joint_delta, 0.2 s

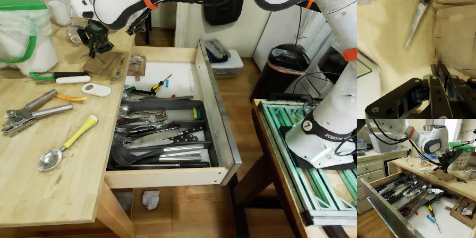R joints -25 53 7 -65 3 145 -109, 826 -298 35, 46 -5 -89, -88 10 -46, 9. Camera 498 364 425, -4 -65 -76, -100 -1 6

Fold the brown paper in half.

R501500500501498499501492
